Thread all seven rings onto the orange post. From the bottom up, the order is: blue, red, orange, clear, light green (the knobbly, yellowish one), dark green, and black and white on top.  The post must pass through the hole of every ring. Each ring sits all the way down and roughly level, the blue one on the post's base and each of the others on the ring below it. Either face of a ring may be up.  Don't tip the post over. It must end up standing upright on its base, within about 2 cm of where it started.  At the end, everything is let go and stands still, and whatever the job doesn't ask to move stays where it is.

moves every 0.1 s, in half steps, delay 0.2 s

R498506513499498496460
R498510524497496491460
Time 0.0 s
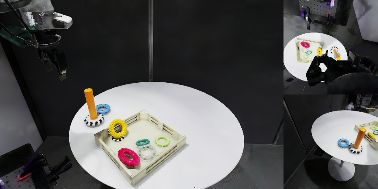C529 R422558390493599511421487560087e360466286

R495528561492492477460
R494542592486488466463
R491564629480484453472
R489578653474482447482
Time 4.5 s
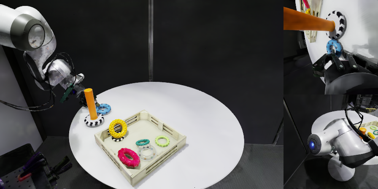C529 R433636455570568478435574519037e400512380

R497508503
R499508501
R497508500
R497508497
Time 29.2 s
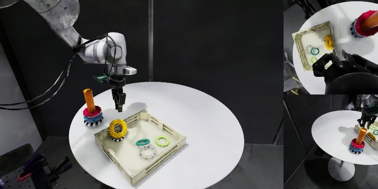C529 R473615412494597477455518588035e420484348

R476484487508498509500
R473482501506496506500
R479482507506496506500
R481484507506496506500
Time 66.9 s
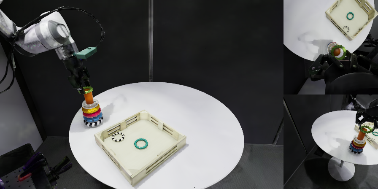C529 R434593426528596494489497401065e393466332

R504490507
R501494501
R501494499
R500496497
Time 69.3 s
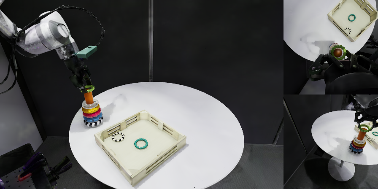C529 R436593428530595496490500401065e394466333

R497584506
R498572507
R498558507
R498538510
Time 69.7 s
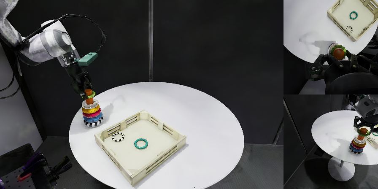C529 R435601427530595497490500401065e398468336

R500522511
R500514511
R501510513
R501510513
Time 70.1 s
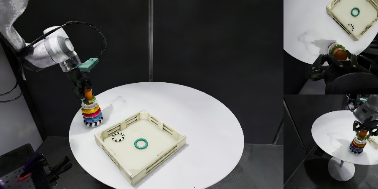C529 R435606427529596496490499401065e401470338

R503508511
R501508510
R501506507
R501502504
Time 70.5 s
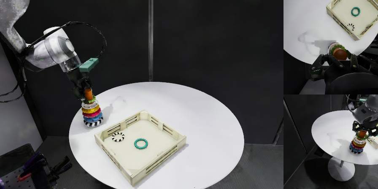C529 R435607428529596497489500401065e402471339

hold
hold
R500496497
R500498497
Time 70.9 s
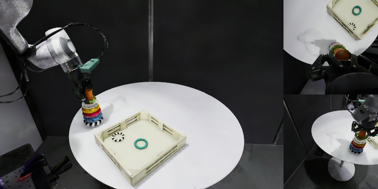C529 R435608429529596497489500401065e403471340

R500498497
R500498497
R501498496
R501498496
R501498496
R500498497
R500496497
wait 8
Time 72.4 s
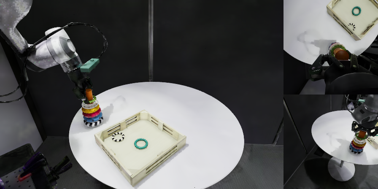C529 R435607429529596496489500401065e403471339

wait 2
R499502499499502501519
R499502499499502501519
R499502499499500501519
R499502501500500500512
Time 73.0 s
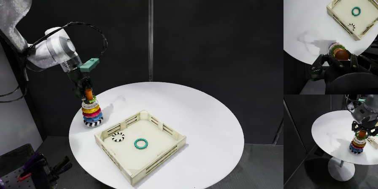C529 R435607428529595496489499401071e402471339

R496488501
R496474501
R493444501
R490418501
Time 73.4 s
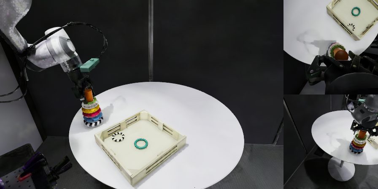C529 R435606428530595496488499401084e401470339

R497416497499500501500
R510422493
R537466481500506503500
R560508473501510504500
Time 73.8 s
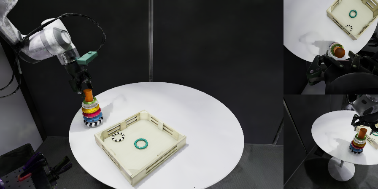C529 R434597429530595496486500401084e397468336

R591552454500516506500
R616580438500520508500
R631596429503522509500
R637602426504520507500
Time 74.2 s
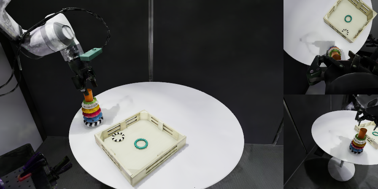C529 R445596422529595492477499403084e398468333

R634602420506520506500
R630598419507518504500
R626594417506520503500
R626594417506520503500
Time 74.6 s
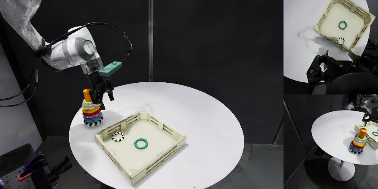C529 R464607410526596489467498406084e407471334

R622592424506520503500
R619592433506520503500
R604584447507518502500
R590578461506516500500
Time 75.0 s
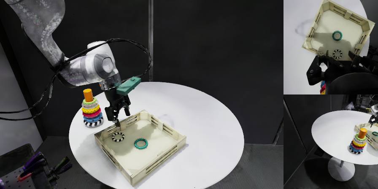C529 R482618394524596486456498410084e417475333

R565564479506510500500
R547550491504506501500
R530536502
R518526507
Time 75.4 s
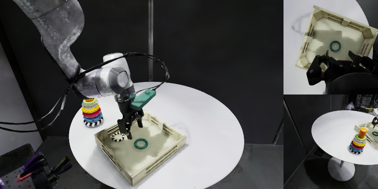C529 R494626385522596485448498414084e426481334

R513522507
R508520506
R507518504
R506516503
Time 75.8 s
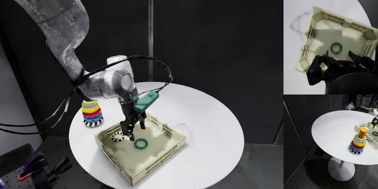C529 R496628386521597485447498415084e428483334

R504510501
R503504500
hold
R499496501
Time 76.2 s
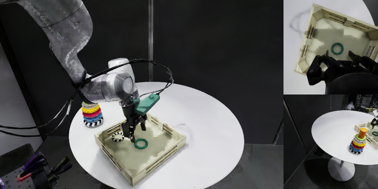C529 R497631386521597486448499415084e430484334

R497494500
R497496500
R497496500
R497496500
R497496500
R497496500
R497496500
R497496500
R499496499
R497496497
R497496497
R497498497
R497498497
R496500496
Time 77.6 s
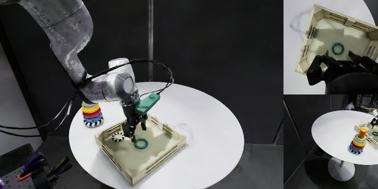C529 R498630386521597487448500415084e430484334

R496500496
R497508494
R500516494
R504526493
R509536492
R511548492
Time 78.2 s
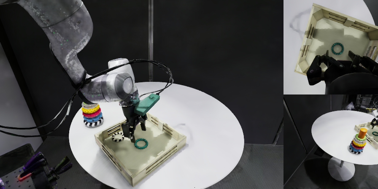C529 R497631386521597486448499415084e430484334

R514554495
R516554499
R517550503
R520538509
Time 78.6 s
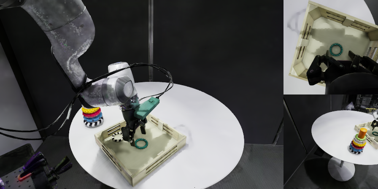C529 R497634383521597485448498415084e432486335

R521528510
R520520512
R520518512
R518516510
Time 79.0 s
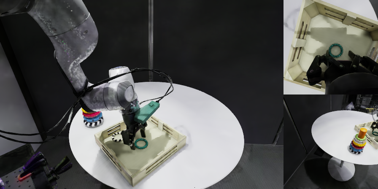C529 R497638383520597485447498415084e433488336

R518518510
R514516509
R510514507
R506508503
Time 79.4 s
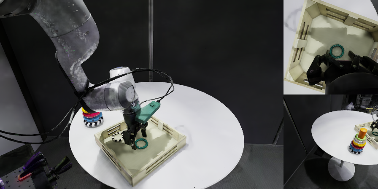C529 R498638384521597486448499415084e434489336

hold
hold
R499496499
R499496499
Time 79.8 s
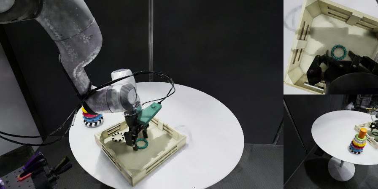C529 R499640384521597486448499415084e435490337

R497496497
R497496497
R497496497
R497496497
R497496497
R497496497
R497496497
R497496497
R497496497
R497496497
R496498499
R496498499
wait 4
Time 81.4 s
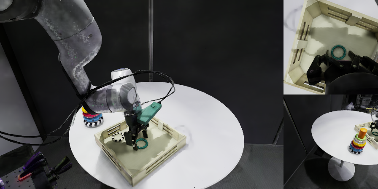C529 R499640384521597486448499415084e435490337

hold
R500500500499502499460
R500500500499502499460
R500500500499500499462
R501500499500500500472
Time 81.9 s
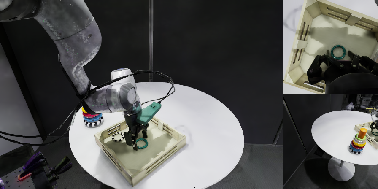C529 R499640384521597486448500415076e435490337

R503502497500500500478
R501502496500500500479
R501502499500500500479
hold
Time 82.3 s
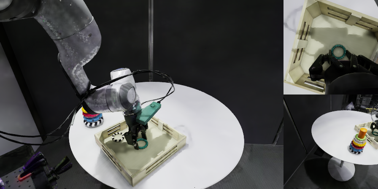C529 R499640384522597486447500415064e434490337

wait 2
R500488500
R500474500
R491444506
R480418511
R441400529499498501490
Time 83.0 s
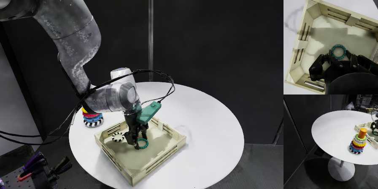C529 R500638384523596487447501415064e433488336

R404392542497496503490
R376386556497494503490
R363382563494494503490
R364378567494496503490
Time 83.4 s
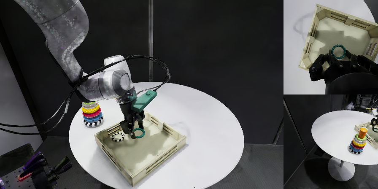C529 R491624392524596488449502414064e424480335

R370374567
R377374569496498501490
R381374570
R378382573
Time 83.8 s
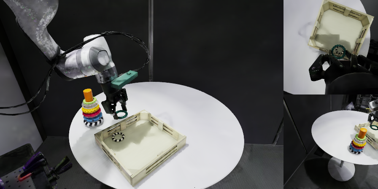C529 R474609403525596488451502413064e411472334

R376388576497498503490
R371410580497498500490
R370428584499496501490
R383460574
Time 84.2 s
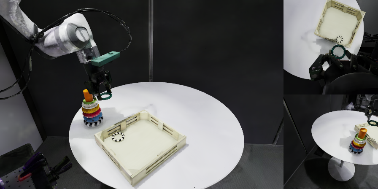C529 R456592415526596488452502412064e397467331

R396484565496498504490
R427510545497500506490
R451528536497500506490
R475536526497502506490
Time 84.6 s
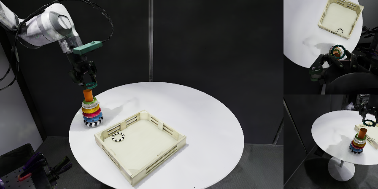C529 R437586426529595489455503411064e391466332

R490540521497502506490
R497528523
R498516524
R500506525
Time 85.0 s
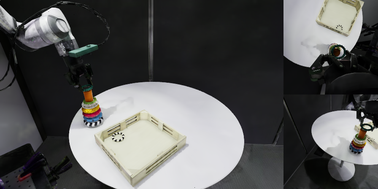C529 R434590426528595487455501411064e392466334

R500502525
R500500523
R500502523
R500502520
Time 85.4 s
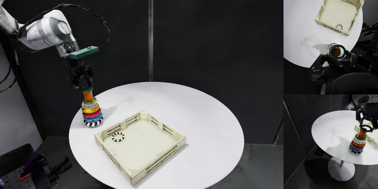C529 R434591426527595486454500411064e394467335

R497504514
R498504507
hold
R501498496
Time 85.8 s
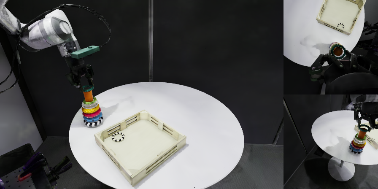C529 R434592429526596488455501411064e395468336

R503496494
R503496494
R500496494
R500496494
